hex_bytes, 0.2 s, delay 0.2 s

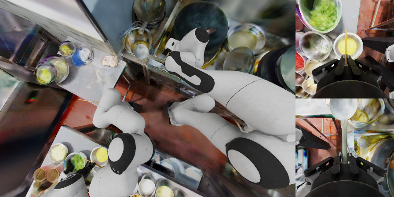R 94 661 354, -32 93 16, 48 1 88, 22. L -462 723 -419, 4 100 -3, 33 1 94, 6. Camera 864, -7 99 12, 100 7 0

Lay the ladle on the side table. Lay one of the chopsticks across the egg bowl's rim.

82C7F081E80C80680CFFC805807804800800800FFF
